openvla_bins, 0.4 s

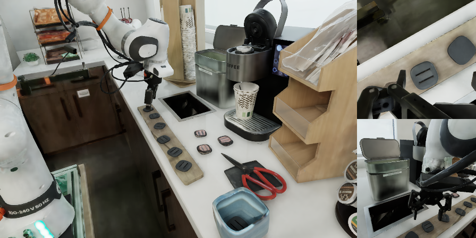R -120 -64 968, -14 80 59, 12 -58 81, 84. Camera 478, -9 -87 -49

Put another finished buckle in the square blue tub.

133 151 133 114 122 95 254
